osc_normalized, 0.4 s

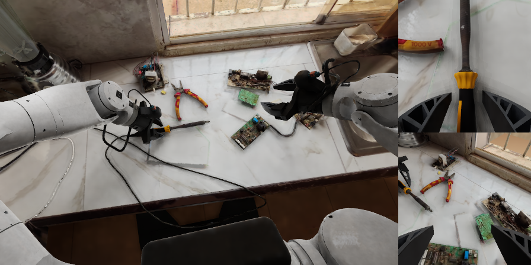R 383 -263 192, 59 50 -64, 65 -76 0, 69. L 423 81 16, -1 -44 -90, -100 1 0, 48. Camera 97 6 733, 37 -7 -92, -19 -98 0

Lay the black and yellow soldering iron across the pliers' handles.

[0.000, 0.000, 0.000, 0.000, 0.000, 0.000, -0.55, -0.003, 0.000, -0.004, 0.000, 0.000, 0.000, 1.00]
